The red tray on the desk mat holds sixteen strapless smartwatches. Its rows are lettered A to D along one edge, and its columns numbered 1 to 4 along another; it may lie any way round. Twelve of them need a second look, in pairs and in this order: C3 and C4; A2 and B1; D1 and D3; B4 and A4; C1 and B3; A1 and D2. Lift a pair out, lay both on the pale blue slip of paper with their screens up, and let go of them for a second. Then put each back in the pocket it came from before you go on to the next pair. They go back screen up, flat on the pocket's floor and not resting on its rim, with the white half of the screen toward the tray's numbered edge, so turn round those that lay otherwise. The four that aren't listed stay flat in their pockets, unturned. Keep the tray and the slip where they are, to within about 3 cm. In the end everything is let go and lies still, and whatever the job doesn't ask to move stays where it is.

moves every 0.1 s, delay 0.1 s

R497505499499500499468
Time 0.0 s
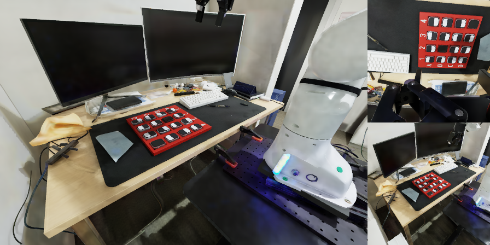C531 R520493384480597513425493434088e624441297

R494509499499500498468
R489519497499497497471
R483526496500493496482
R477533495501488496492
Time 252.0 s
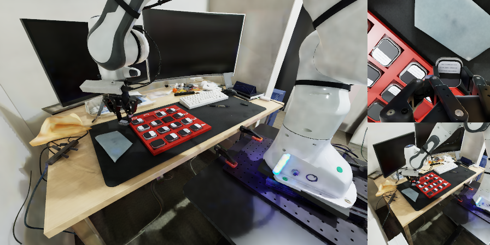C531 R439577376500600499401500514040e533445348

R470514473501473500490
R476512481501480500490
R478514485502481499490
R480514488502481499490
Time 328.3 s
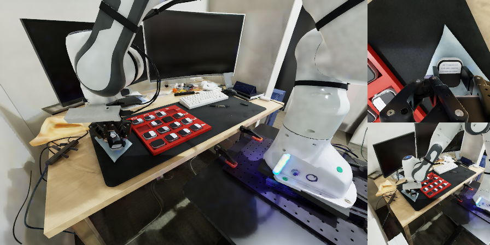C531 R442587350503600498400502492041e530446341

R490508505502495503490
R490507505502497503490
R491507504501498503490
R491506505501498503490
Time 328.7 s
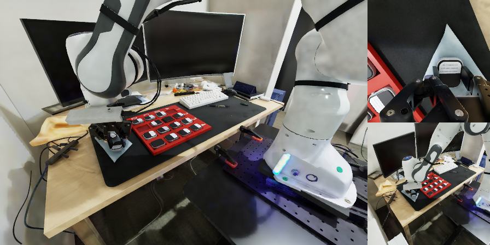C531 R441587350503600499401502488041e529447341

R491506505501498502490
R493505504
R495504503
R496502501
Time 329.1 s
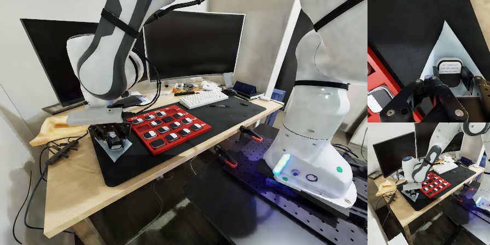C531 R440588351501600499401501487041e529448342

hold
hold
hold
hold
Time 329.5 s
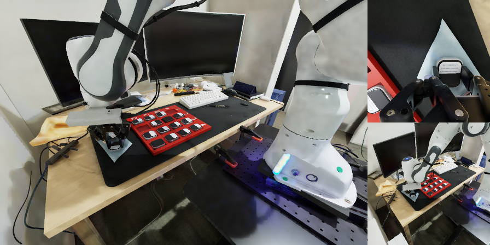C531 R439589351501600500401501486041e528448342

hold
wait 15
R502500500500500500515
R502500500500500500515
R502500500500500500515
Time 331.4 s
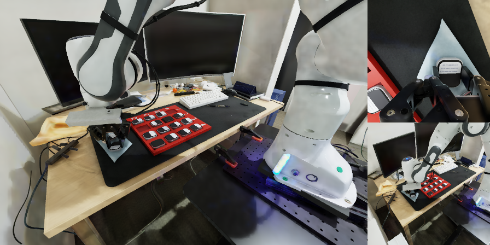C531 R439589351501600500401501486045e528448342

R502500500500500500506
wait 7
R500493500
R500487500
R495483505500504500500
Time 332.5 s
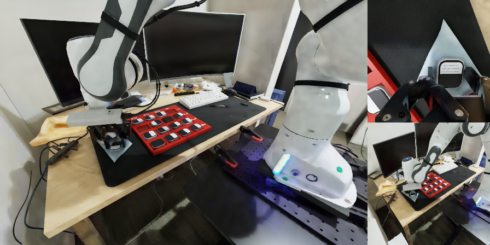C531 R439589351501600500401501486056e528448342

R492481509500509500500
R487485515500516499510
R482489518500521499510
R478495519499524499508
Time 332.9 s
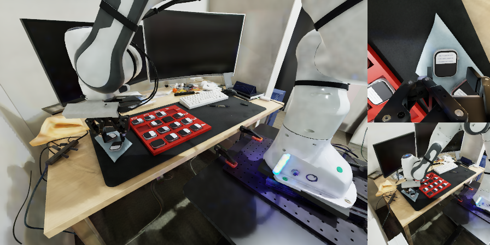C531 R437584354499600500400499494062e530447342

R475500518499525499500
R473506517499526499500
R473511515499524498500
R477513511499519498500
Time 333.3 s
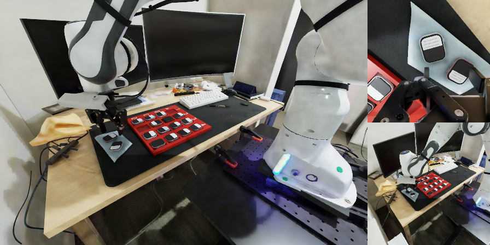C531 R433581361499600500401499517066e529448343

R479515507500519498500
R482516504500520498500
R485515502500517499500
R487516499500518499500
